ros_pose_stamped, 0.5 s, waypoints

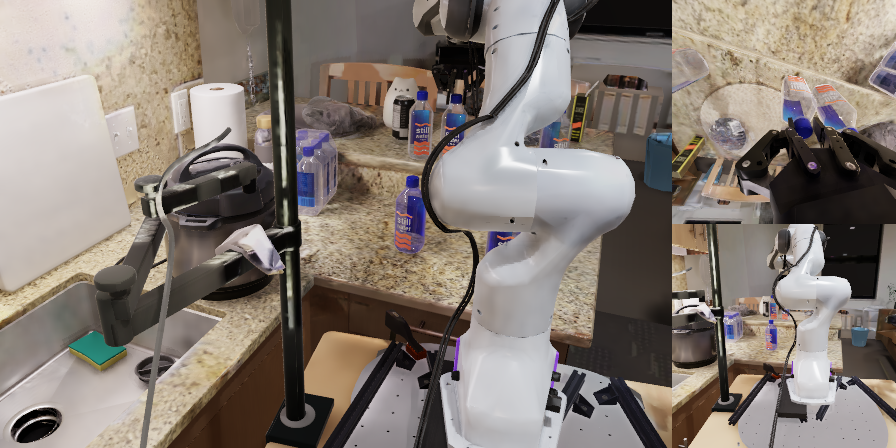R 796 158 441, 29 3 -96, -14 99 -1, 36. Camera -768 47 823, 87 24 -43, 27 -96 0
pose: {position: {x: 0.7961, y: 0.1584, z: 0.4415}, orientation: {x: -0.071, y: 0.986, z: 0.006, w: 0.148}}
gripper: {position: 0.0363}

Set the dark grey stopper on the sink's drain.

pose: {position: {x: 0.7764, y: 0.1617, z: 0.4683}, orientation: {x: -0.075, y: 0.986, z: 0.011, w: 0.150}}
gripper: {position: 0.0880}
